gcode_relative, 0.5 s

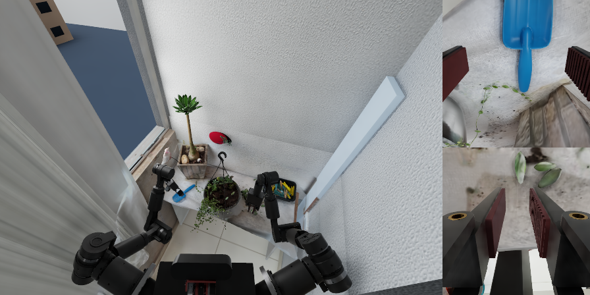R 418 -248 54, -4 2 -100, -42 -91 -1, 22. L 527 252 110, 19 -13 -97, 71 70 5, 83. Camera -128 -46 1254, 68 0 -73, 1 -100 1

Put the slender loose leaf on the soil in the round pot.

T1 G91 G1 X1.2 Y-0.8 Z-7.9 A0.0 B-0.1 C0.4 S23.6
T2 G91 G1 X0.0 Y0.0 Z0.0 A0.0 B0.0 C0.0 S85.6
